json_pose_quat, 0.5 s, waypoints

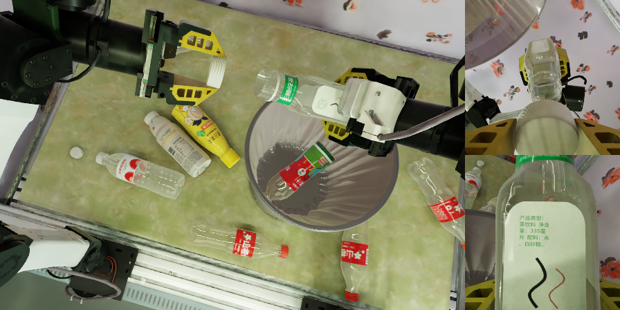R 347 -101 374, 30 78 -54, 89 -2 46, 46. L 321 74 430, 15 -95 -28, 79 -6 61, 39. Camera 135 0 773, 24 6 -97, 26 -97 1
{"right": {"position": [0.347, -0.101, 0.374], "rotation": [0.147, -0.551, -0.684, -0.455], "gripper": 0.046}, "left": {"position": [0.321, 0.074, 0.430], "rotation": [0.561, 0.696, 0.397, -0.209], "gripper": 0.039}}

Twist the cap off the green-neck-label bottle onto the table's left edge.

{"right": {"position": [0.340, -0.104, 0.368], "rotation": [0.166, -0.601, -0.651, -0.433], "gripper": 0.024}, "left": {"position": [0.313, 0.119, 0.393], "rotation": [0.510, 0.727, 0.423, -0.177], "gripper": 0.021}}
